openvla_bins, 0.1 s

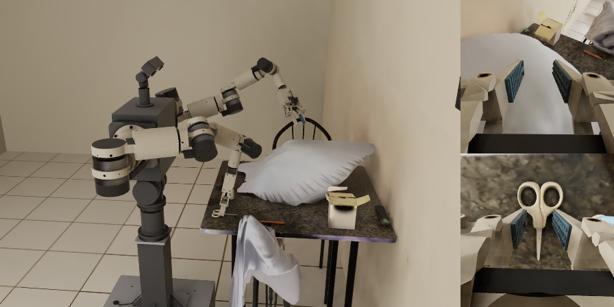R -30 233 1858, -20 91 36, 15 -33 93, 32. L 319 -143 2065, 35 84 -42, -89 16 -43, 36. Camera 876, 0 -94 -34

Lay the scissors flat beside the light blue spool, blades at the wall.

128 128 128 128 128 128 120 128 128 128 128 128 128 123
